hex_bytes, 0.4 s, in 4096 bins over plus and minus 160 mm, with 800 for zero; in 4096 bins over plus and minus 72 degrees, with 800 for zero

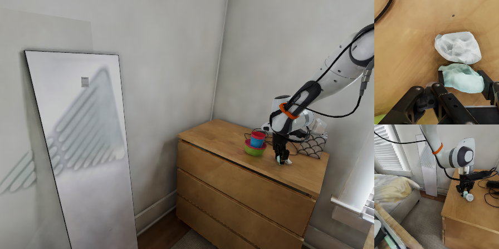R 523 499 856, 22 97 2, 0 2 -100, 49. Camera 516, 2 36 93, 100 -7 0

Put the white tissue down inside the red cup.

8047FD7FD8018007FEE7A
